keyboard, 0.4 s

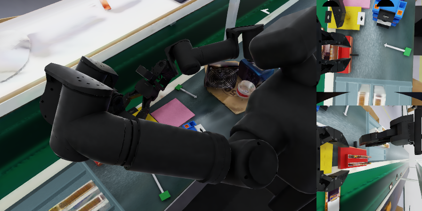R -130 780 581, -61 55 -57, -68 1 73, 75. L -147 772 471, -1 100 1, -71 0 -71, 35. Camera 862, 0 77 64, 100 0 0

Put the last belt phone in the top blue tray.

R> d56 r16 w41 x1 L> d19 r20 w66 i15 q27 j3 z12
